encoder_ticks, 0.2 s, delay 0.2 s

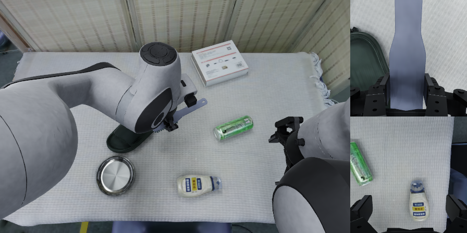R joints 0 -41 0 -153 0 112 46, 331 -251 327, 1 -1 -100, -100 1 -1, 85. L joints -5 17 -22 -125 7 138 -14, 494 3 135, -4 0 -100, -88 -47 4, 35. Camera 258 -26 765, 37 0 -93, 1 -100 1
2050,1576,2051,310,2043,3322,2567,85,1995,2238,1802,630,2131,3617,1886,35

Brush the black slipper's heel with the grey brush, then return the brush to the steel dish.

2050,1576,2051,310,2043,3322,2567,85,2059,1958,1815,289,1991,3716,2165,0
